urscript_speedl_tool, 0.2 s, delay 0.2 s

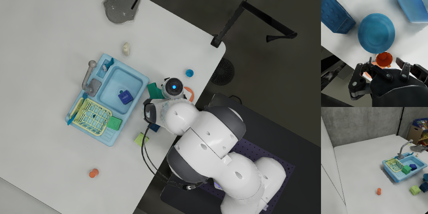R 58 1284 119, 0 100 1, -27 -1 96, 88. Camera 1319, 1 100 4, 100 -1 0

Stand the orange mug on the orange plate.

speedl(in_tool([0.000, 0.004, 0.005, 0.00, 0.00, 0.00]), a=5)
rq_move(116)
